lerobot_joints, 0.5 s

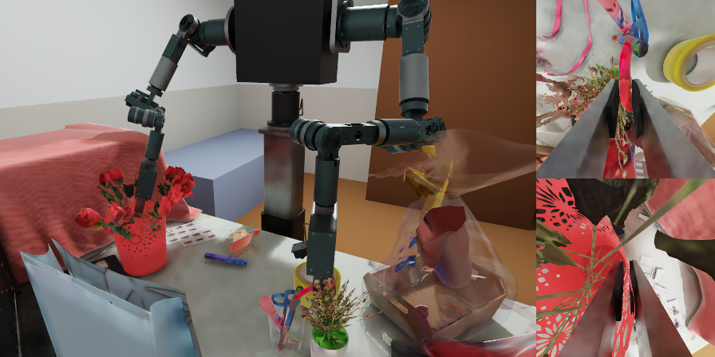R joints -62 73 44 -88 12 90 82, 529 -246 142, 29 -17 -94, -64 -77 -6, 5. L joints -118 -79 125 -76 -25 95 41, 591 364 169, -1 0 -100, -95 -32 1, 12. Torso joints 308. Base. Head 0 58. Camera 1078 536 569, -81 -48 -34, -51 86 0
{"right_j1.pos": -62.1, "right_j2.pos": 73.4, "right_j3.pos": 44.2, "right_j4.pos": -87.6, "right_j5.pos": 12.3, "right_j6.pos": 90.5, "right_j7.pos": 82.0, "right_grip.pos": 6, "left_j1.pos": -118.4, "left_j2.pos": -78.8, "left_j3.pos": 124.9, "left_j4.pos": -76.0, "left_j5.pos": -24.7, "left_j6.pos": 94.6, "left_j7.pos": 41.3, "left_grip.pos": 15, "t1.pos": 307.9, "forward.pos": 0.0, "left.pos": 0.0, "turn_left.pos": 0.0, "pan.pos": 0.0, "tilt.pos": 58.0}

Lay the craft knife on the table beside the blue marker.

{"right_j1.pos": -62.1, "right_j2.pos": 73.4, "right_j3.pos": 44.2, "right_j4.pos": -87.6, "right_j5.pos": 12.3, "right_j6.pos": 90.5, "right_j7.pos": 82.1, "right_grip.pos": 0, "left_j1.pos": -122.0, "left_j2.pos": -76.8, "left_j3.pos": 122.7, "left_j4.pos": -85.0, "left_j5.pos": -28.1, "left_j6.pos": 105.8, "left_j7.pos": 39.6, "left_grip.pos": 11, "t1.pos": 307.9, "forward.pos": -0.2, "left.pos": 0.1, "turn_left.pos": 0.0, "pan.pos": 0.0, "tilt.pos": 57.9}
